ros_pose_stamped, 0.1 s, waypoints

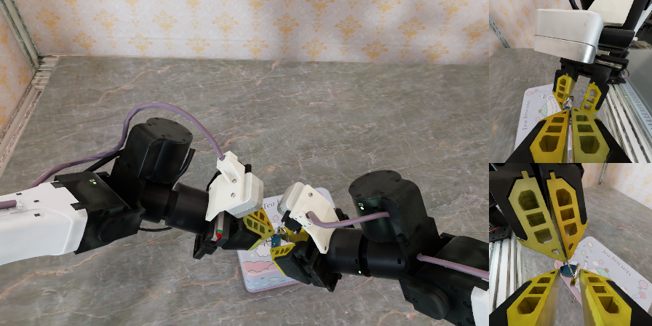R 197 -42 140, 32 77 -55, 92 -39 0, 23. L 201 -16 172, 1 -91 -42, -100 -2 1, 0. Camera -98 -19 697, 62 6 -78, 7 -100 -2
right_pose: {position: {x: 0.1973, y: -0.0418, z: 0.1398}, orientation: {x: -0.733, y: -0.488, z: -0.395, w: 0.263}}
right_gripper: {position: 0.0231}
left_pose: {position: {x: 0.2009, y: -0.0164, z: 0.1717}, orientation: {x: 0.603, y: -0.588, z: 0.382, w: 0.380}}
left_gripper: {position: 0.0005}

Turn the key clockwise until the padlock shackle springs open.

right_pose: {position: {x: 0.2011, y: -0.0395, z: 0.1418}, orientation: {x: -0.748, y: -0.452, z: -0.417, w: 0.249}}
right_gripper: {position: 0.0000}
left_pose: {position: {x: 0.2050, y: -0.0181, z: 0.1737}, orientation: {x: 0.601, y: -0.590, z: 0.382, w: 0.380}}
left_gripper: {position: 0.0000}
